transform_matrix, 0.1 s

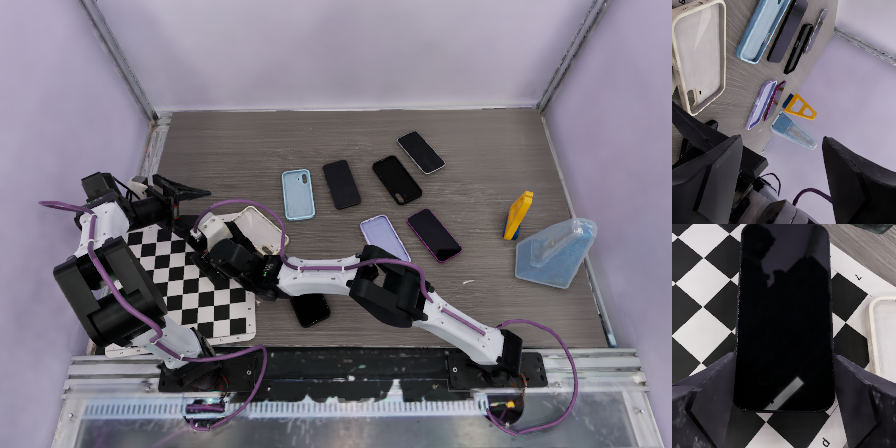R 270 307 40, 63 65 -42, 72 -69 1, 72. L 333 321 157, 60 -62 -51, 52 -18 84, 60. Camera -162 16 953, 48 1 -87, -1 -100 -2
right matrix: 0.281 0.723 0.631 0.270 0.313 -0.690 0.652 0.307 0.907 0.014 -0.421 0.040; gripper: 0.072
left matrix: 0.611 0.518 0.599 0.333 0.762 -0.181 -0.622 0.321 -0.214 0.836 -0.505 0.157; gripper: 0.060

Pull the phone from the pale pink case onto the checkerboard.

right matrix: 0.283 0.724 0.628 0.270 0.311 -0.689 0.654 0.307 0.907 0.010 -0.420 0.028; gripper: 0.061
left matrix: 0.610 0.519 0.599 0.333 0.763 -0.179 -0.622 0.321 -0.216 0.836 -0.505 0.157
